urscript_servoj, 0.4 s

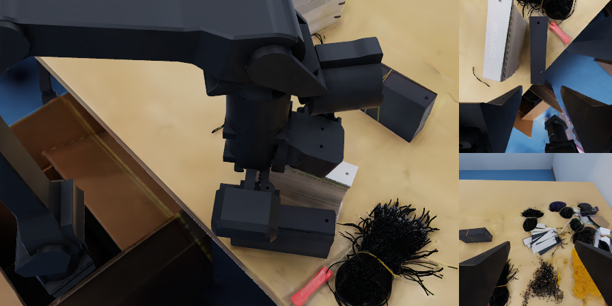R joints 1 69 73 -43 1 -1, 353 -207 298, 78 0 -62, 1 -100 2, 86. L joints -35 83 71 -78 -1 16, 201 74 153, 1 1 -100, -77 -64 -1, 53. Camera -38 -146 725, 37 39 -84, 74 -68 0
servoj([0.0172, 1.1998, 1.2783, -0.7451, 0.0174, -0.0129]) # right
rq_move(0) # right
servoj([-0.6023, 1.4566, 1.2476, -1.3583, -0.0125, 0.2744]) # left
rq_move(99) # left

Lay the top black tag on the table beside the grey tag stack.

servoj([-0.5966, 1.4854, 1.1530, -1.2358, -0.0125, 0.2688]) # left
rq_move(183) # left
